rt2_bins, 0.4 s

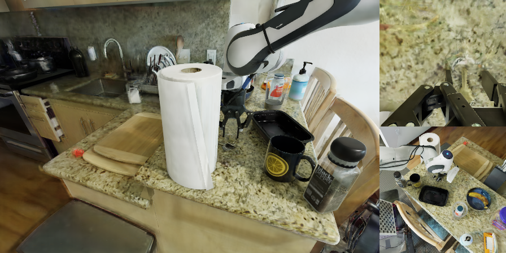R 607 151 14, -11 11 -99, -72 -70 0, 43. Camera 248 589 388, 69 -50 -52, -60 -80 -3

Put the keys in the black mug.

0 128 128 128 128 128 128 254
